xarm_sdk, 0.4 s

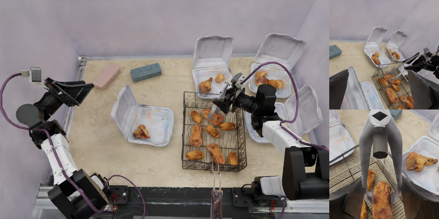R 358 -162 188, 59 78 -20, 79 -61 -1, 52. L 292 317 376, 80 -59 13, -54 -62 57, 87. Camera -157 3 986, 50 6 -87, 3 -100 -5
right.set_servo_cartesian([357.9, -162.4, 188.4, -177.6, -78.4, 50.1])
right.set_gripper_position(505)
left.set_servo_cartesian([291.8, 316.6, 376.5, 77.4, -54.4, 64.0])
left.set_gripper_position(837)

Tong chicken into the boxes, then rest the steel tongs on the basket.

right.set_servo_cartesian([352.6, -162.2, 244.2, -172.7, -78.1, 47.0])
right.set_gripper_position(246)
left.set_servo_cartesian([291.9, 316.6, 376.3, 77.4, -54.4, 64.0])
left.set_gripper_position(850)
